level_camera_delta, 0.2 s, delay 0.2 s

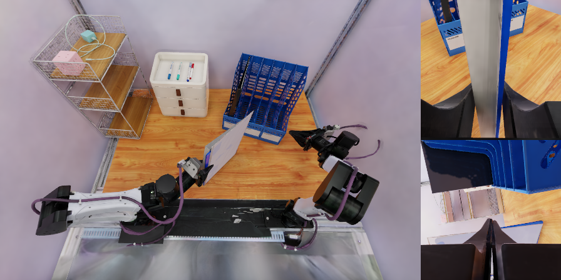R 358 682 443, -51 18 84, 8 98 -17, 0. L -16 652 283, 71 1 71, 71 4 -71, 26. Camera 860, -1 86 51, 100 1 0

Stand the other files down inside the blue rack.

R500500500500500500500 L502490499500501495474
